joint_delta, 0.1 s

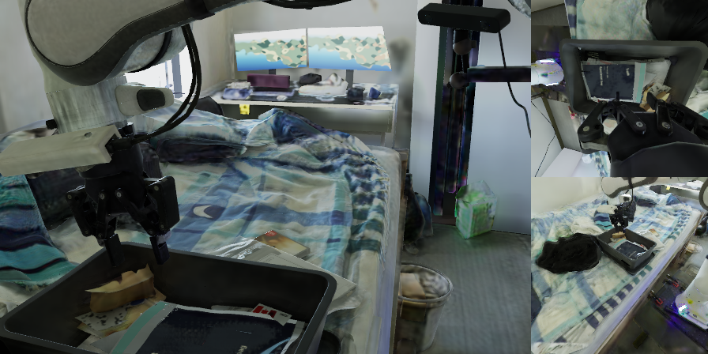R joints -3 9 7 -99 1 97 89, 558 42 201, -23 2 -97, 97 6 -23, 61. Camera 206 490 521, 35 -86 -36, -92 -38 0

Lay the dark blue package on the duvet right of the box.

R509537500555489464548501
